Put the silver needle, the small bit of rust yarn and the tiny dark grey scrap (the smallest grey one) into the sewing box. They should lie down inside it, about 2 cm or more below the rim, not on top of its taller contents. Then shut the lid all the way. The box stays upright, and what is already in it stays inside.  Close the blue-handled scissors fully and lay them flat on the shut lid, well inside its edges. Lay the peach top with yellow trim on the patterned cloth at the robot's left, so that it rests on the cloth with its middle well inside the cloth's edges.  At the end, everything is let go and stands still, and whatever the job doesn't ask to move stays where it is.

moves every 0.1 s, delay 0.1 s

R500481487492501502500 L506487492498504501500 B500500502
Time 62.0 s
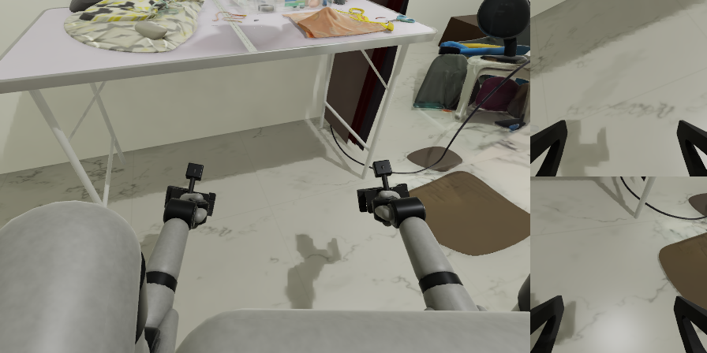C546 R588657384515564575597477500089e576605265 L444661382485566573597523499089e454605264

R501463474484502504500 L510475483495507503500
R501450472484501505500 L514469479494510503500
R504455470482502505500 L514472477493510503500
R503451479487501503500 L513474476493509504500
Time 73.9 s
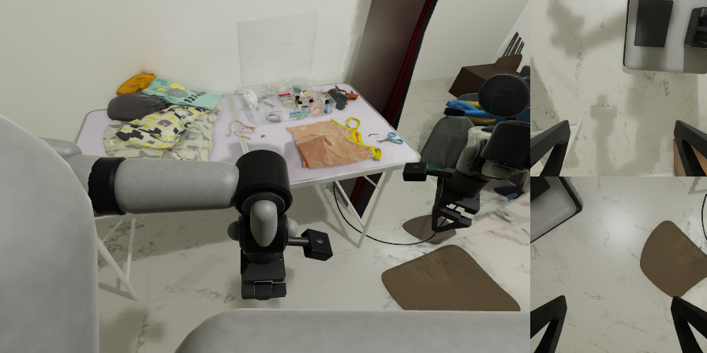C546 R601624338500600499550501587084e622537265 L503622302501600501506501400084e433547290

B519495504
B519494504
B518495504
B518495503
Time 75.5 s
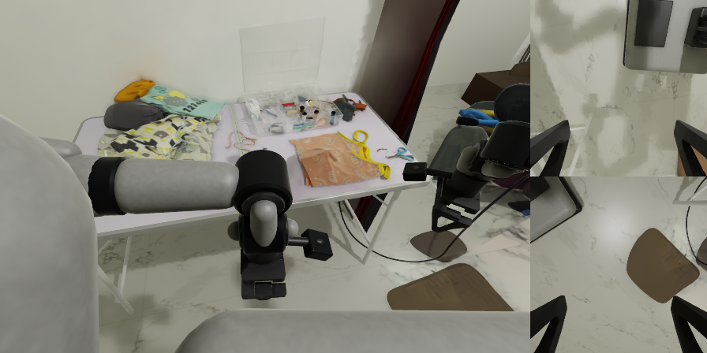C546 R597621336500600499550501587084e618534262 L498619300501600501506501400084e428545288

B519495504
B519495504
B519495504
B519495503
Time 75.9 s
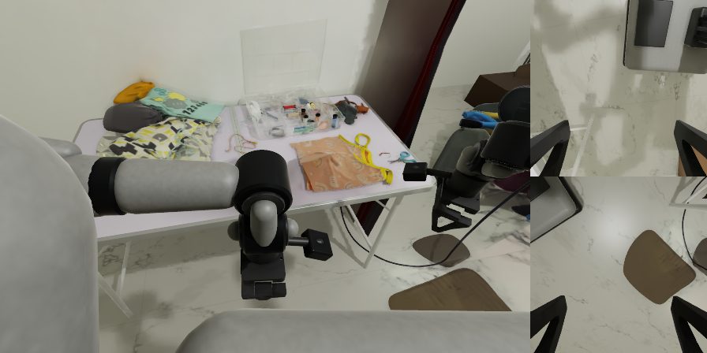C544 R599621341500600499549501587084e621533268 L500618304501600501508501400084e431544290

B518495503
B518495503
B518495504
B519495504
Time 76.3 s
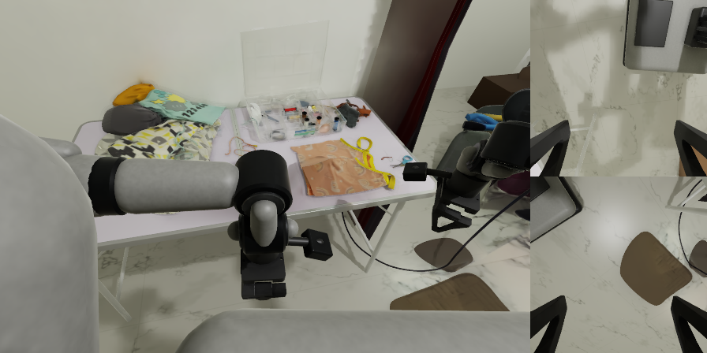C546 R599623338500600499549501587084e620536265 L500621302501600501507501400084e431546289

B519495504
B519495503
B519494503
B518494503
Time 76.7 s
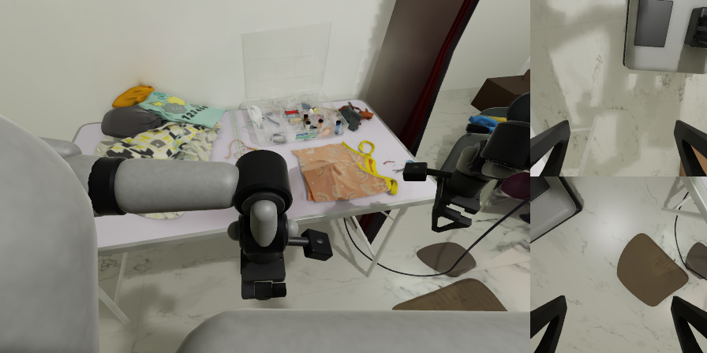C546 R599623337500600499550501587084e621536264 L501620301501600501506501400084e431546289

B518495504
B518495504
B519495504
B519495504
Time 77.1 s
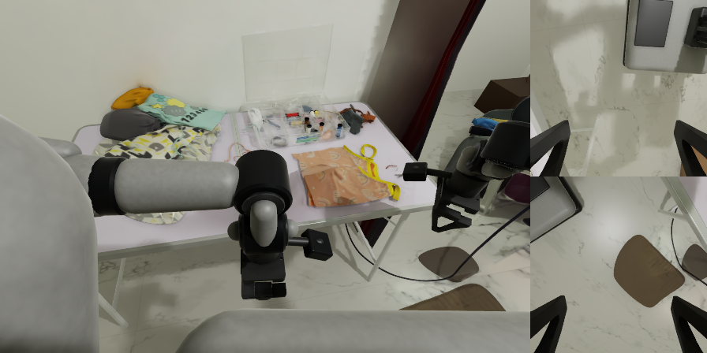C546 R601622340500600499550501586084e621535266 L502619304501600501506501400084e432545292

B519495503
B519495503
B519495503
B519495504
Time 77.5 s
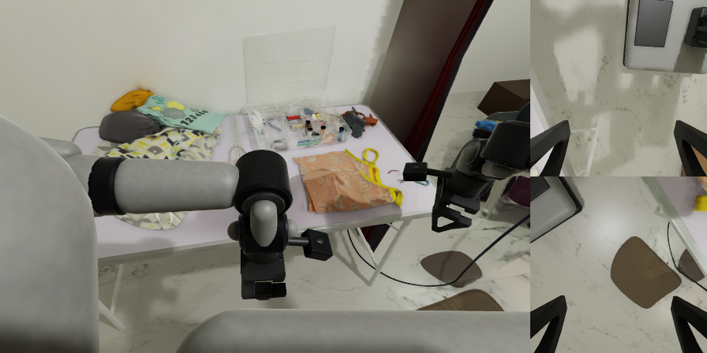C546 R602624336500600499550501587084e623536262 L503621300501600501506501400084e433547287

B518495504
B518495504
B518495504
B518495503
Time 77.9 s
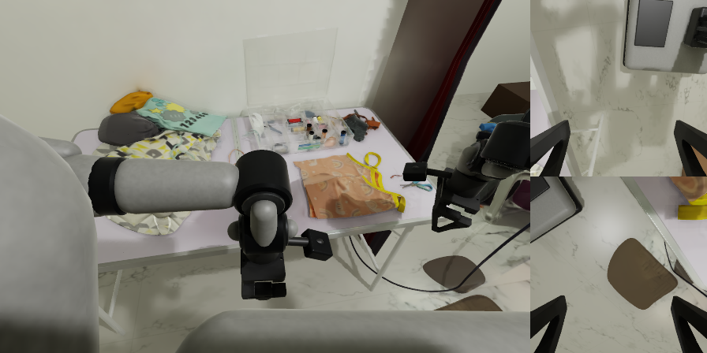C546 R598622341500600499549501587084e619535267 L499620304501600501507501400084e429546292

B519494503
B519494503
B519494504
B519495504
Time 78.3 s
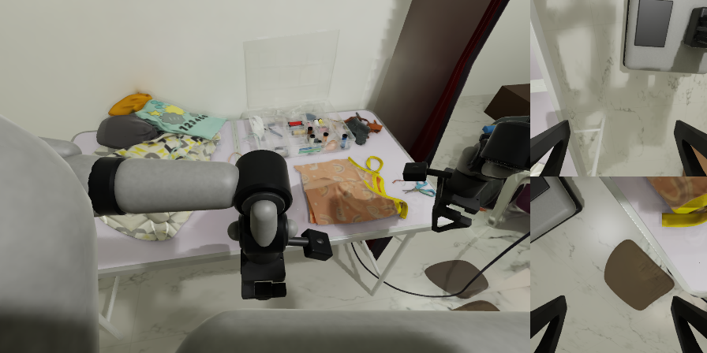C546 R598623339500600499549501587084e619536265 L499621302501600501507501400084e429546290

B519495504
B518495503
B518495503
B518495503
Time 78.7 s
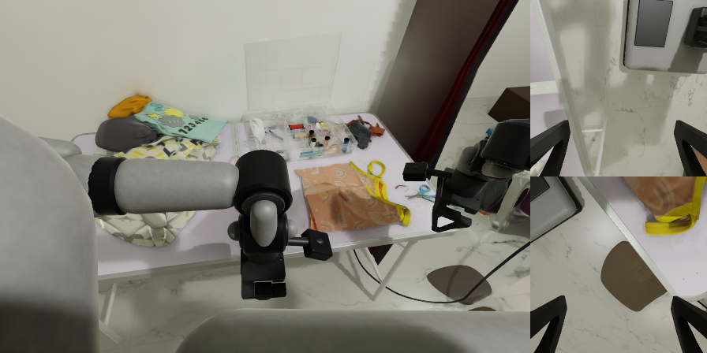C546 R598622340500600499550501587084e619535267 L499620304501600501506501400084e429545292

B519495504
B519495504
B519495504
B519495503
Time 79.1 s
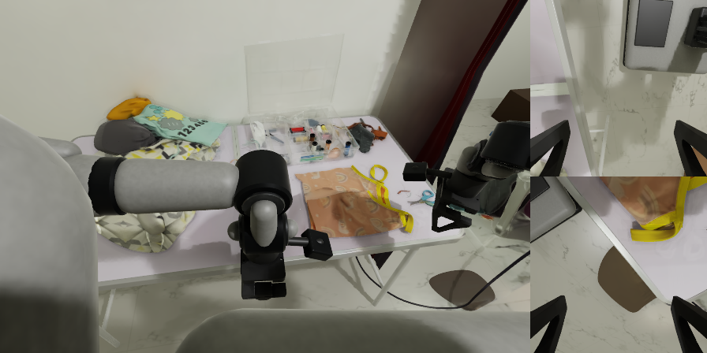C546 R598620342500600499549501587084e620533268 L500618306501600501507501400084e430543293

B518495503
B518495504
B518495504
B519495504
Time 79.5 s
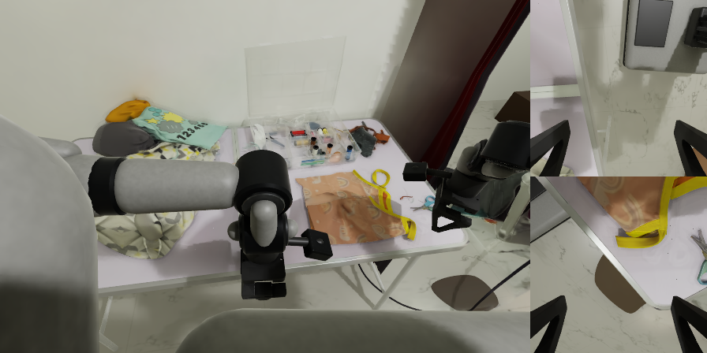C546 R598624336500600499551501586084e618536262 L498621301501600501505501400084e428547290

B519494503
B519494503
B519494503
B518495504
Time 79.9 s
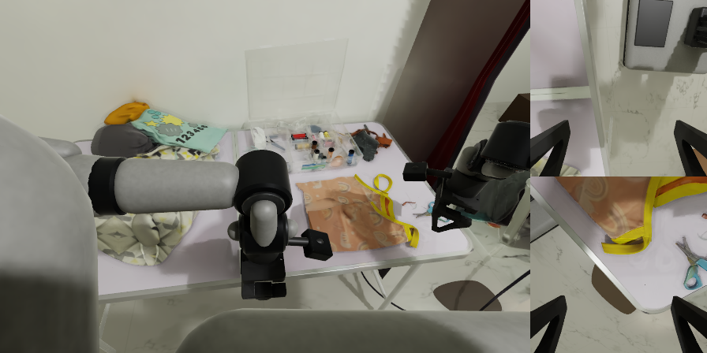C545 R598621337500600499550501587084e619534263 L500618301501600501506501400084e429544289

B518495504
B518495504
B518495504
B519495503
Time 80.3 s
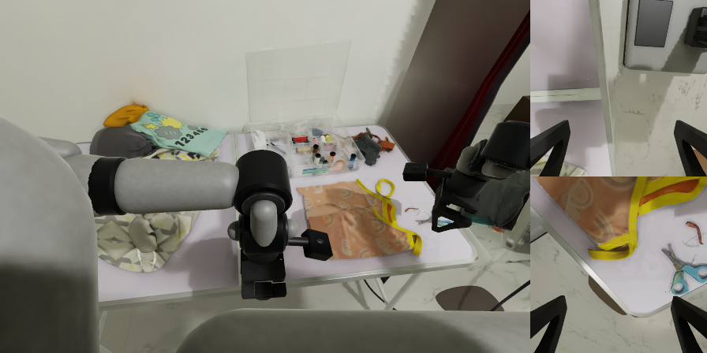C545 R599619338500600499549501587084e621532265 L501616302501600501507501400084e431542289

B519495503
B519495503
B519495504
B518495504
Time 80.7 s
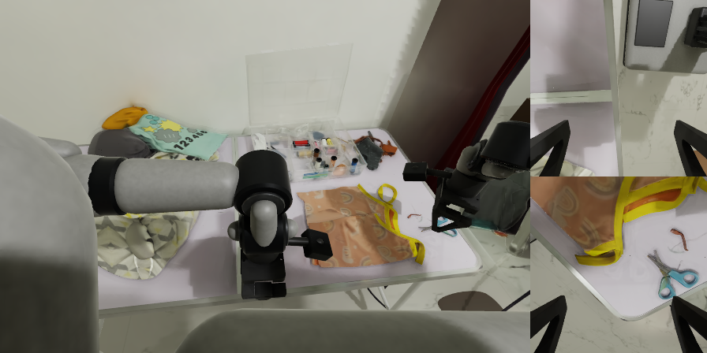C546 R599623338500600499551501586084e619536264 L500620304501600501505501400084e430546292

B518495504
B518494503
B519494503
B519494503
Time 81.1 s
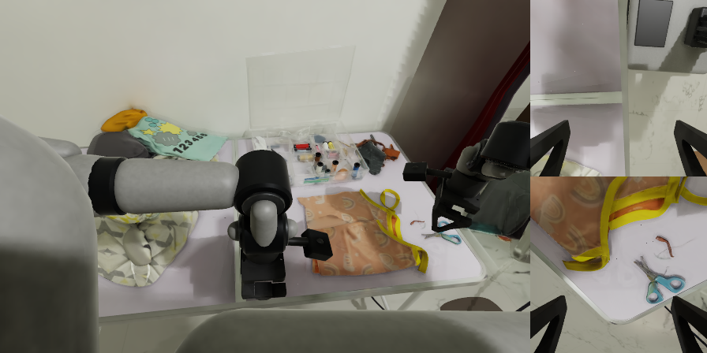C545 R598622341500600499550501587084e619535267 L500619305501600501506501400084e430545292

B519495504
B519495504
B518495504
B518495503
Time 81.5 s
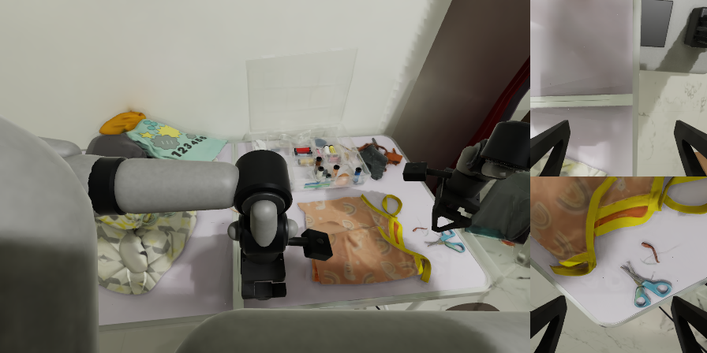C545 R599623341500600499550501587084e620535268 L500620305501600501506501400084e430546293

B518495503
B519495504
B519495504
B519495504
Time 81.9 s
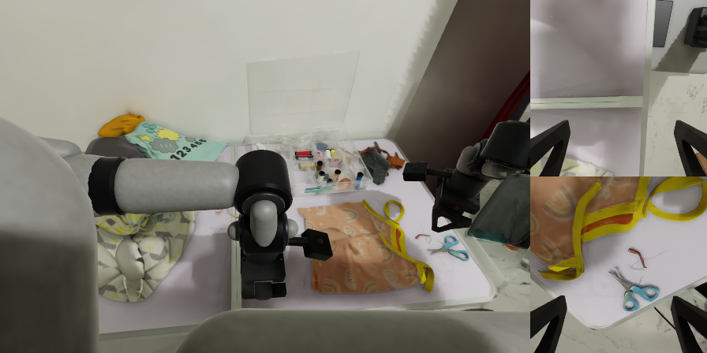C546 R604622340500600499550501587084e625535266 L505620303501600501506501400084e435545291

B519495504
B518495503
B518495503
B518495503
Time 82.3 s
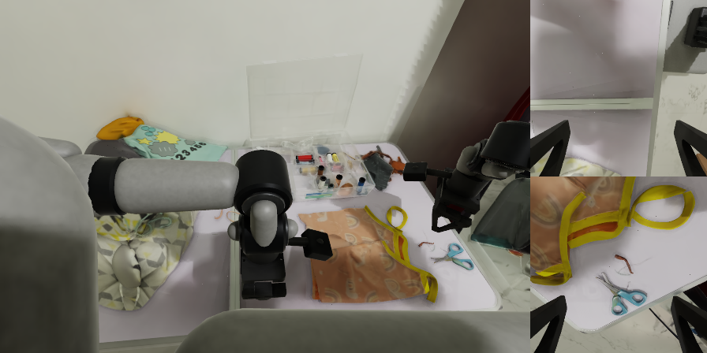C546 R598623338500600499549501587084e620536265 L500621302501600501507501400084e430547289

B518494504
B519494504
B519494503
B519495503
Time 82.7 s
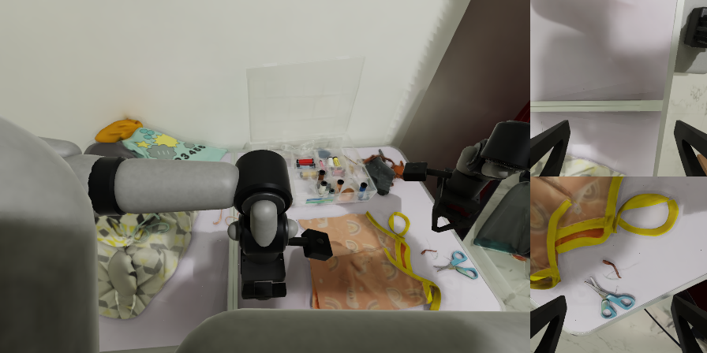C546 R599624338500600499551501586084e618536264 L499621304501600501504501400084e429547293

B519495504
B518495504
B518495504
B518495503
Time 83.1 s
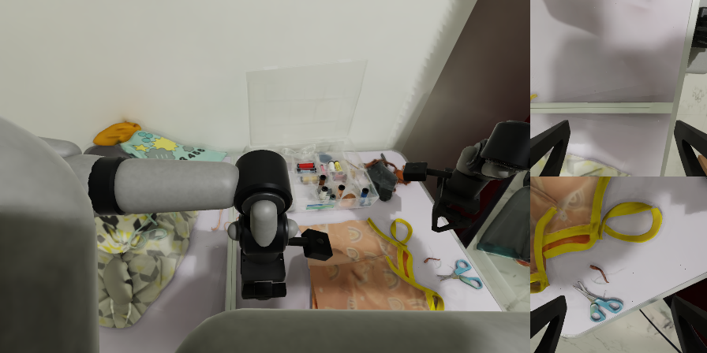C546 R602622335500600499550501587084e623535262 L504619300501600501506501400084e434545287

B518495503
B519495503
B519495504
B519495504
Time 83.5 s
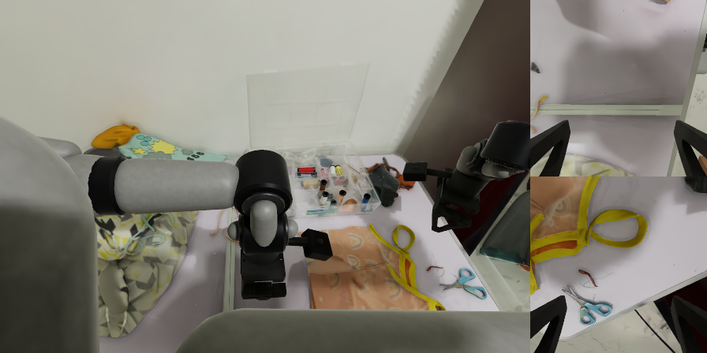C546 R599623341500600499550501587084e620536267 L500620305501600501506501400084e430546292

B519495504
B519496504
B518496503
B514497502
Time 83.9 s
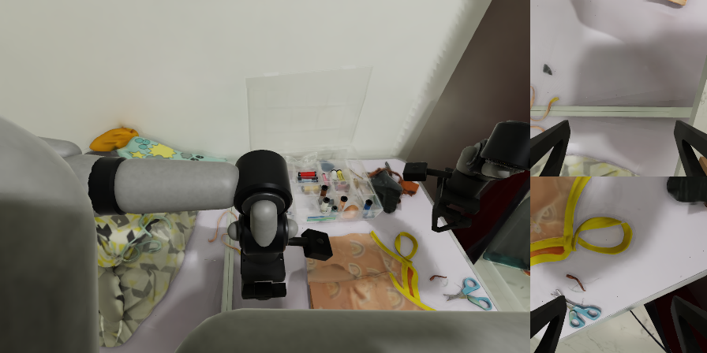C545 R601623340500600499549501587084e622536266 L502620303501600501507501400084e432546291

B509498501
hold
hold
hold
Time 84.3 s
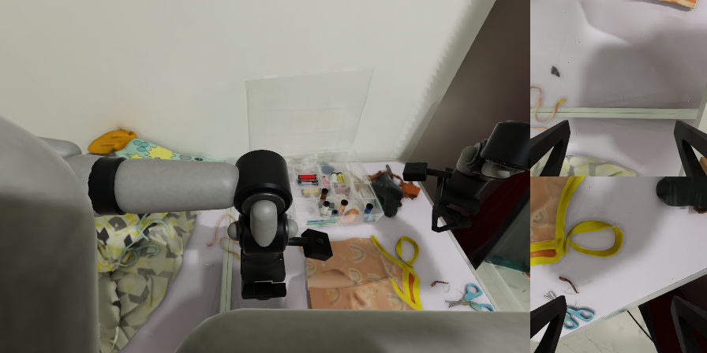C546 R600625338500600499550501587084e621537264 L501622302501600501506501400084e431548289

hold
R503507487500495500477
R506514475500489500477
R509520466499489500489
R509527460497489501480
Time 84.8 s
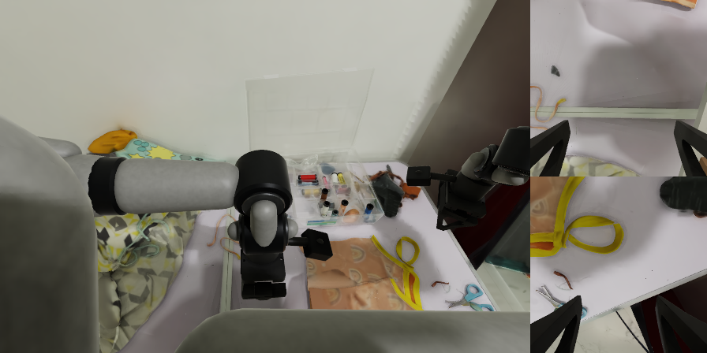C546 R601627333500600502538498592060e621533260 L501622302501600501506501400084e431548289

R508526461497488501479
R508523465498489500489
R507524467498490499488
R505524470498491500488
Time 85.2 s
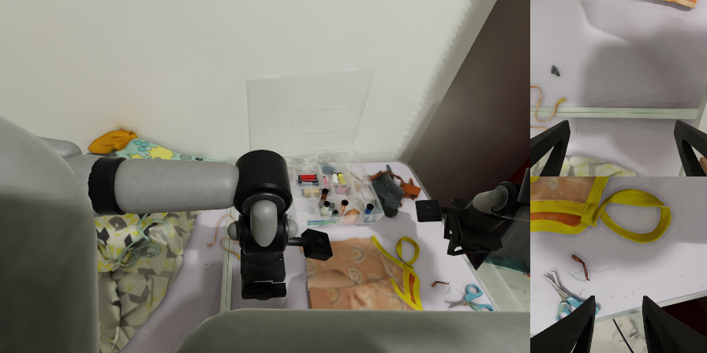C546 R604635321500600502523498597032e622528255 L501622302501600501506501400084e431548289

R503521475498494501494
R503520481498497500500
R502519486
R501520486
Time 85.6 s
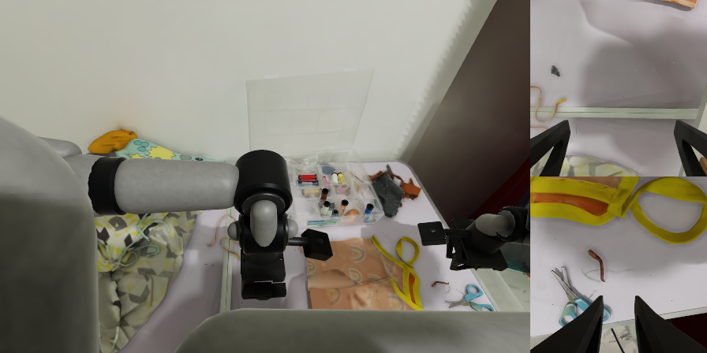C546 R606641316501600501517499599025e622528254 L501622302501600501506501400084e431548289

R499518487
R498516489
R497512491
R497512492
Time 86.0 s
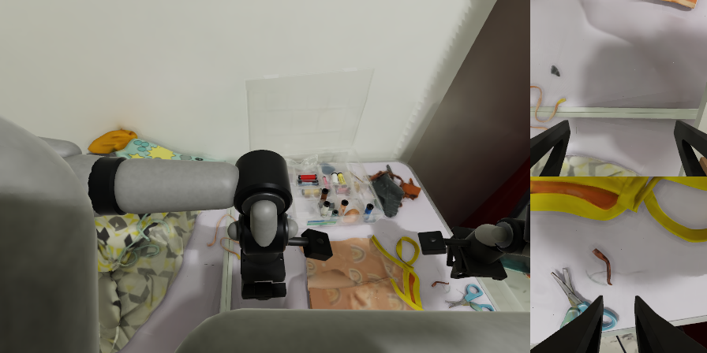C546 R606644314501600501517499599025e622530254 L501622302501600501506501400084e431548289

R497512492
R498514492
R498514492
R497511493
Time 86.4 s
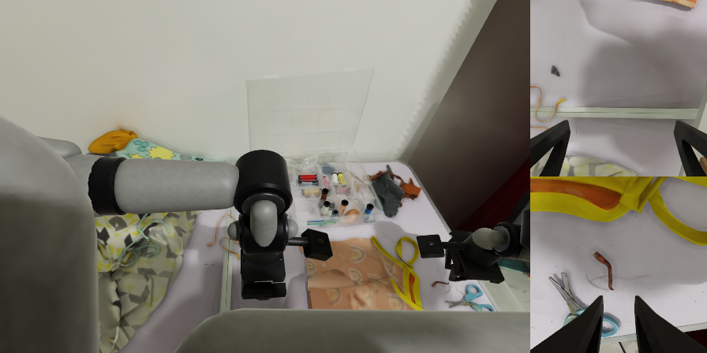C546 R606648313501600501517499599025e622532254 L501622302501600501506501400084e431548289

R497507494
R499505494
R499505494
R499505494
R499505494
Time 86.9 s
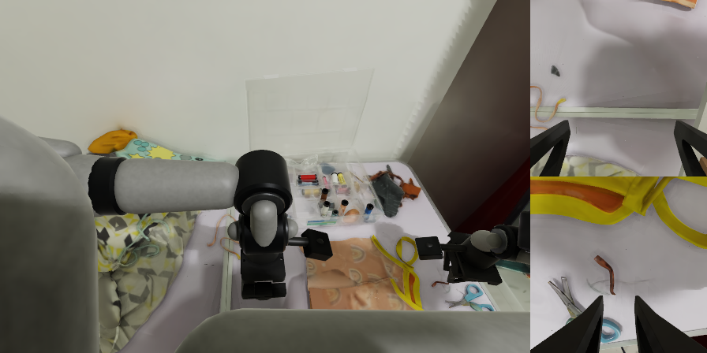C546 R606648313500600500517500599025e622533255 L501622302501600501506501400084e431548289

R499503496
R499501498
hold
hold
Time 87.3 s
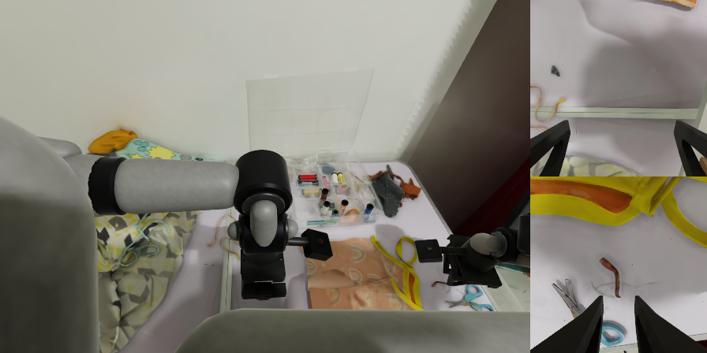C546 R606649312500600500517500599025e623534255 L501622302501600501506501400084e431548289

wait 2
R498503499
R498505499
R498505499
R499505500
R499506500
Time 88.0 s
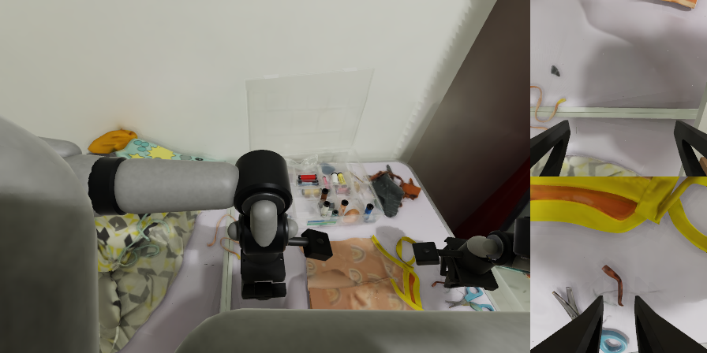C546 R605651311499600500516500599025e623535255 L501622302501600501506501400084e431548289

R498505499
R500502500
R502500501
R502501500
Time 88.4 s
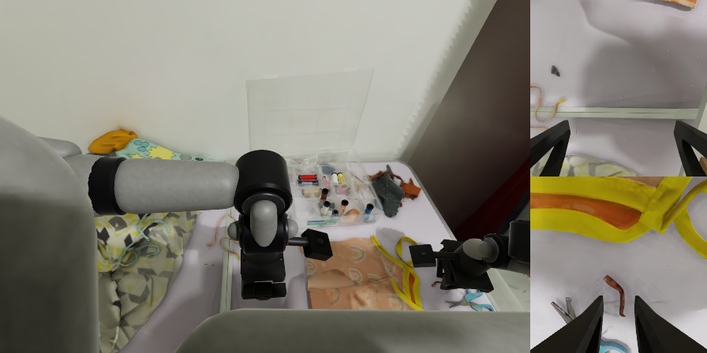C546 R604653311499600500516501599025e623537255 L501622302501600501506501400084e431548289

R502501499
R502501499
R502501500
R501502500
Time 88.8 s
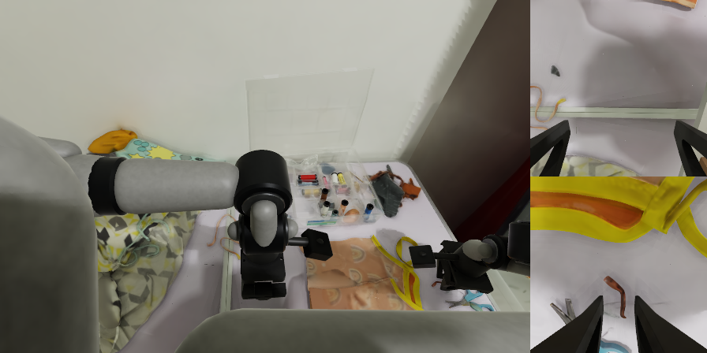C546 R604654311499600500516501599025e623537255 L501622302501600501506501400084e431548289

R501502500
R502501500
R500500500500500500500
hold
hold
hold
hold
R501501500
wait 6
R501501500500500500475
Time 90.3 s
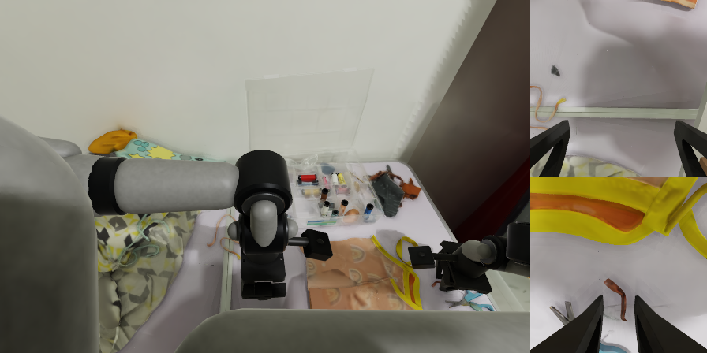C546 R603654311499600500516501599025e623538255 L501622302501600501506501400084e431548289

R501501500500500500475
R500501498499501500488
R500500498499500500495
R499500498499500500495
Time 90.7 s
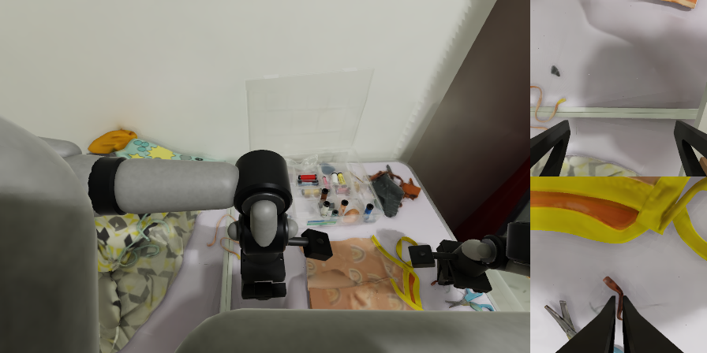C546 R604654312499600501516500599005e623538255 L501622302501600501506501400084e431548289

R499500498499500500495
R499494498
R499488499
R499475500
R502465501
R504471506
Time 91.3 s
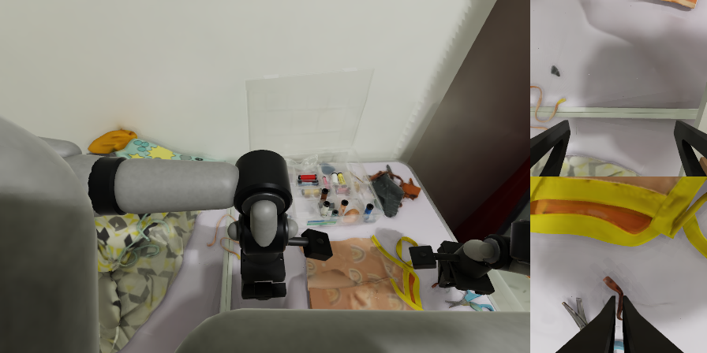C546 R602649309498600498515503599000e623534254 L501622302501600501506501400084e431548289

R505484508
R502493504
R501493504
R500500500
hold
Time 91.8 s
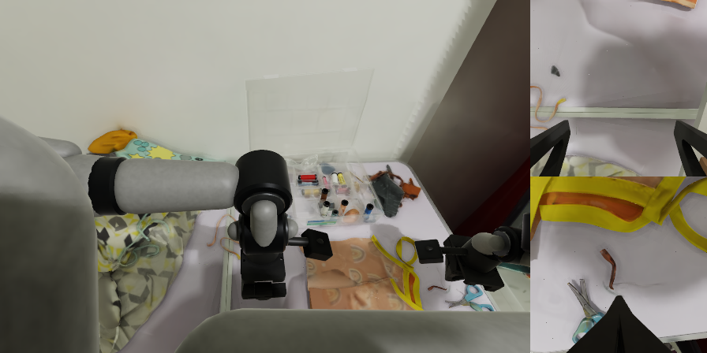C546 R603646310499600499515501599000e622531254 L501622302501600501506501400084e431548289

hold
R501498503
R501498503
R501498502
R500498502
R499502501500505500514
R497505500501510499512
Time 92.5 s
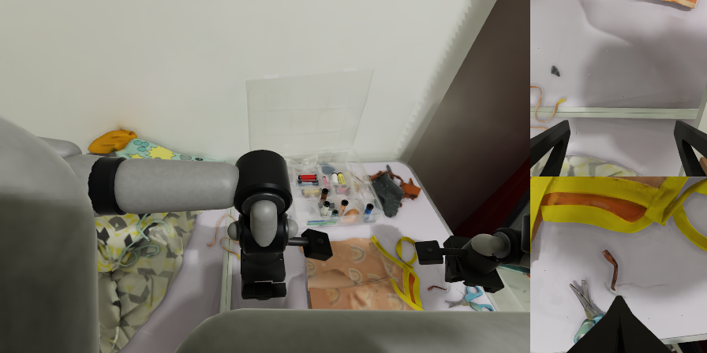C546 R603647310499600499518501598002e622531254 L501622302501600501506501400084e431548289

R497508499501510499518
R496510498500508500509
R497506498500505500505
R500506497
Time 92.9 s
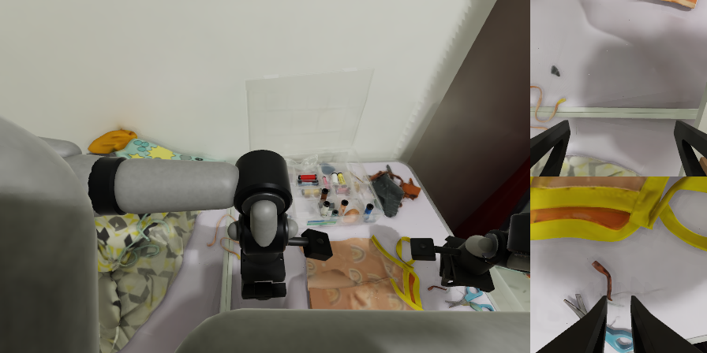C546 R603649311500600501528499596019e623534255 L501622302501600501506501400084e431548289

R500508496
R499510495
R500509495
R501508496
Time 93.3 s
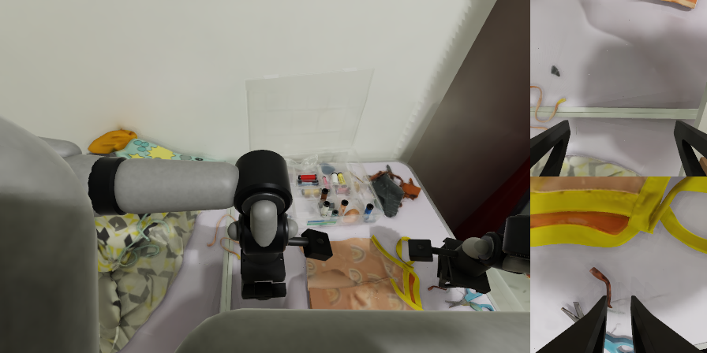C546 R602652311500600501529499596019e623536255 L501622302501600501506501400084e431548289

R501508496
R500507496
R500505497
R500503497
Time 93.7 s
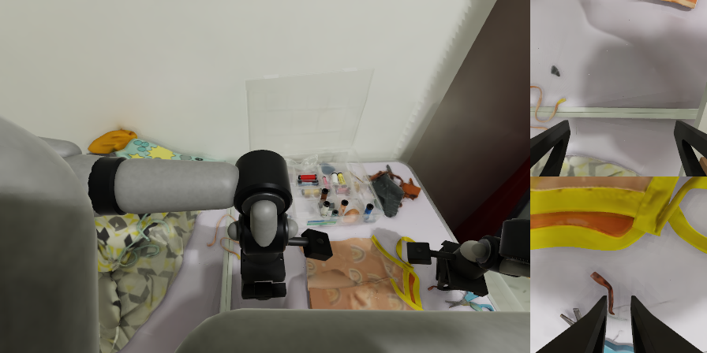C546 R602653310500600501530499596019e623538255 L501622302501600501506501400084e431548289

R500502497
R501502497
R500502497
R500501498
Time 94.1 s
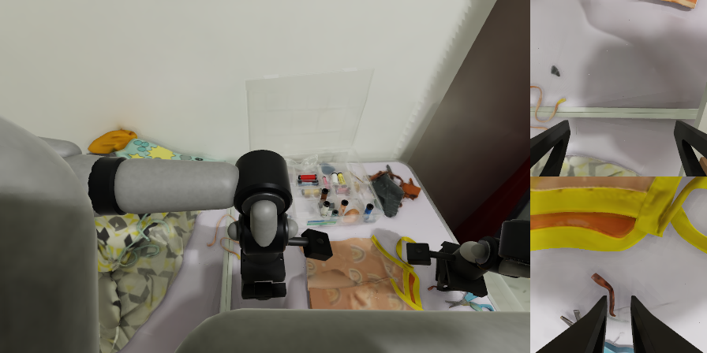C546 R602654310500600500530500596019e623538255 L501622302501600501506501400084e431548289

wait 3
R500500500
R500501500
hold
hold
R500501500499500500481
R500501499499500500481
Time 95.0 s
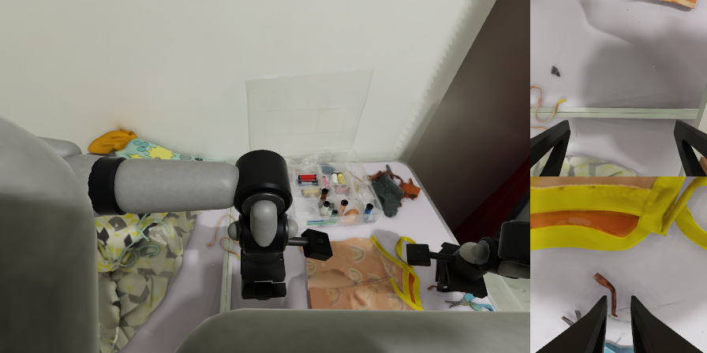C546 R602654310500600501530499596013e623538256 L501622302501600501506501400084e431548289

R500501497499500500494
R500501497
R500500498
R500500497
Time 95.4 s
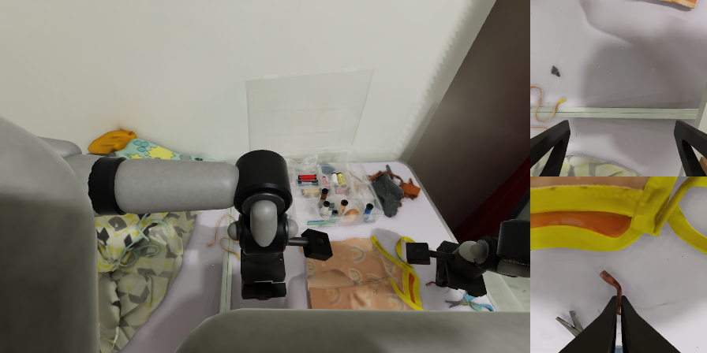C546 R602654311500600501529499596003e623538256 L501622302501600501507501400084e431548289

R500500497
R500500497
R500500498
R500500498
R500500497
R500500497
R500500498
R500500498
R500500498
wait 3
R500498499
R500496499
R500491499
R500485500
R501475503
R502467506
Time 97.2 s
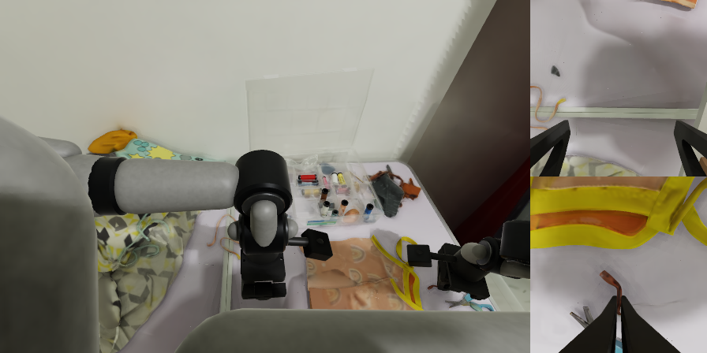C546 R601652307499600497530503595003e623536255 L501622302501600501506501400084e431548289

R504473511503500499497
R504485511503500499497
R502492508
R501493509
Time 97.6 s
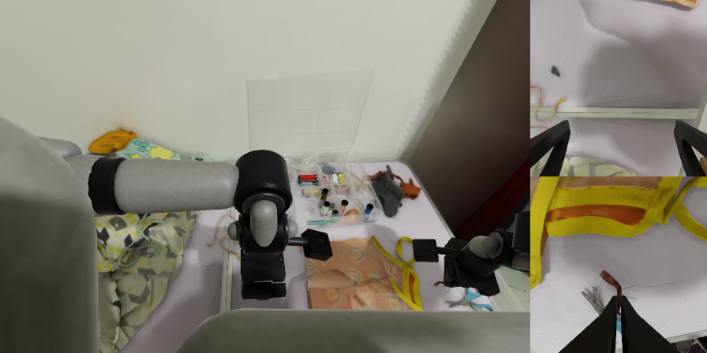C546 R602647308500600498530502596003e622531254 L501622302501600501506501400084e431548289

R501493509
R501494507
R501496505
R500498503
